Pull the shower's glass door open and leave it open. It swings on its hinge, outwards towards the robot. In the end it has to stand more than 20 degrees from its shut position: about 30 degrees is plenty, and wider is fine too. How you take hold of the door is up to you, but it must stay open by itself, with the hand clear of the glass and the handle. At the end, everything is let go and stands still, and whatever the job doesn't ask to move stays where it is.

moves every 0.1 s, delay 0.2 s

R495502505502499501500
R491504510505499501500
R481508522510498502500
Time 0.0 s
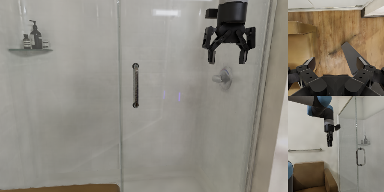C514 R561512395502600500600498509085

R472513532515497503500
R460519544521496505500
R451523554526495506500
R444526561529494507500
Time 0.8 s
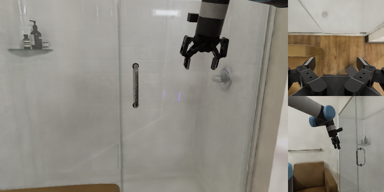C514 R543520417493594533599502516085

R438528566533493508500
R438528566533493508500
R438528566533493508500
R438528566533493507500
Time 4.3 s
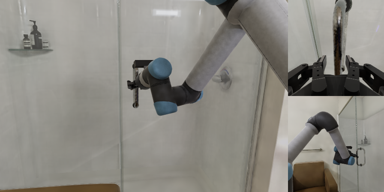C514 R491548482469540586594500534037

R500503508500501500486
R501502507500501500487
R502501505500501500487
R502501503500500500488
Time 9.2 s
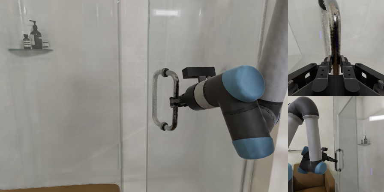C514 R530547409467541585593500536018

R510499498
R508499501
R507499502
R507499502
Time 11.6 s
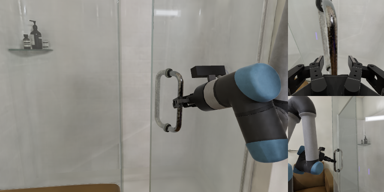C514 R534545404469541586594500534051

R514483466
R512485470
R509490479
R506493487
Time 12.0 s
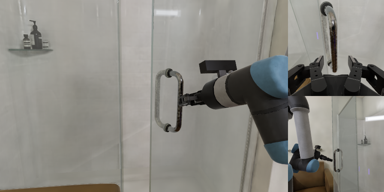C514 R537541396469541586594500534051

R504496493
R503498497
R502499499
R502499500
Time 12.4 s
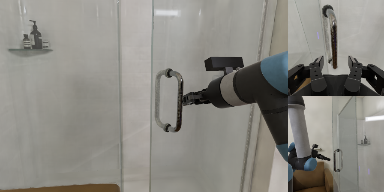C514 R538539392469541586594500534051

hold
hold
hold
hold
hold
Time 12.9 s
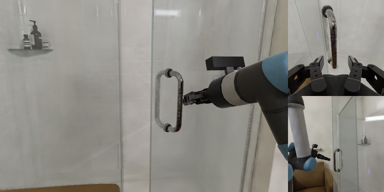C514 R538539392469541586594500534051

hold
hold
hold
hold
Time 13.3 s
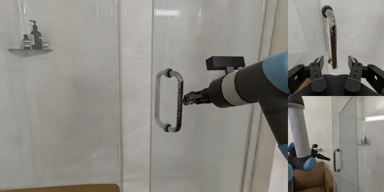C514 R538539392469541586594500534051

hold
hold
hold
hold
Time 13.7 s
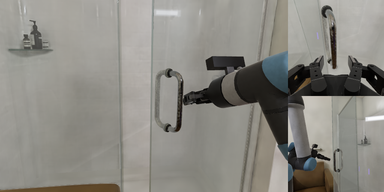C514 R538539392469541586594500534051

hold
hold
hold
hold
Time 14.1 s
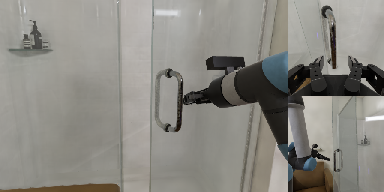C514 R538539392469541586594500534051

done
